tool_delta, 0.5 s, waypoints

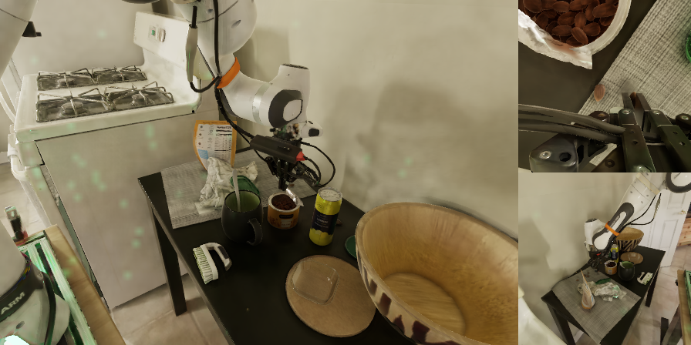R 93 471 679, 0 100 -1, -81 1 58, 10. Camera 512, 2 53 85, 100 -4 0

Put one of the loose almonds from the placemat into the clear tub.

R538472401504498548490
